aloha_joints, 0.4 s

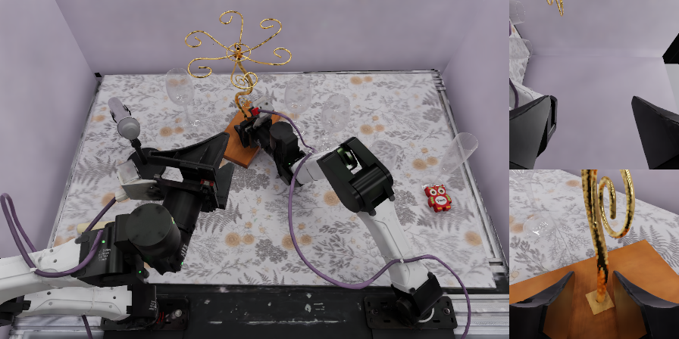R joints 36 142 83 57 -2 1, 519 81 59, 79 62 -4, 62 -79 0, 41. L joints -83 46 57 -11 -70 -91, 172 92 417, 97 -22 1, -1 2 100, 90. Camera -169 26 934, 52 2 -86, 0 -100 -3
[-1.446, 0.810, 1.001, -0.188, -1.219, -1.584, 1.00, 0.632, 2.473, 1.440, 0.991, -0.028, 0.015, 0.46]

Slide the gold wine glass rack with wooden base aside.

[-1.446, 0.810, 1.001, -0.188, -1.219, -1.584, 1.00, 0.633, 2.468, 1.431, 1.004, -0.009, 0.014, 0.00]
